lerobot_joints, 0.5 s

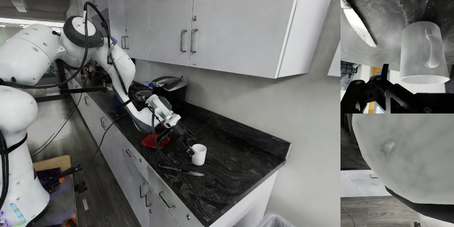R joints 46 52 -45 -112 -49 164 120, 674 -41 73, 42 -61 -67, 82 58 -2, 88. Camera 178 -562 545, 51 78 -37, 84 -54 2
{"j1.pos": 46.0, "j2.pos": 52.4, "j3.pos": -45.3, "j4.pos": -111.6, "j5.pos": -49.2, "j6.pos": 164.4, "j7.pos": 120.1, "grip.pos": 100}

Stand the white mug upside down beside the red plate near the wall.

{"j1.pos": 43.2, "j2.pos": 56.9, "j3.pos": -44.2, "j4.pos": -107.2, "j5.pos": -48.0, "j6.pos": 165.4, "j7.pos": 121.3, "grip.pos": 100}
